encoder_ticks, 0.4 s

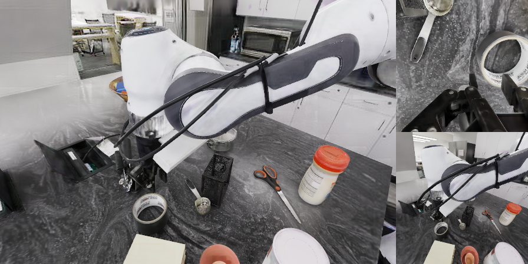R joints 13 37 22 -75 -14 112 38, 646 345 99, 2 1 -100, 6 100 1, 36. Camera 388 571 483, 44 -70 -56, -83 -55 4
2193,2465,2293,1190,1887,3318,2477,36

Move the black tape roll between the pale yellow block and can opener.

2192,2460,2298,1211,1893,3276,2464,37
